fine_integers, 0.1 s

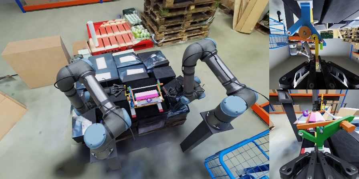R 367 -183 116, 0 87 -50, 100 0 0, 0. L 428 192 257, 0 -100 1, 100 0 1, 12. Camera -264 245 1146, 59 -12 -79, -22 -98 -1
36675,-18259,11648,-15842,-15859,-9142,1,42809,19197,25716,12070,11972,-12084,1200

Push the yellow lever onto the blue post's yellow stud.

36672,-18259,11640,-15831,-15868,-9154,4,42823,18976,25720,12073,11977,-12089,0
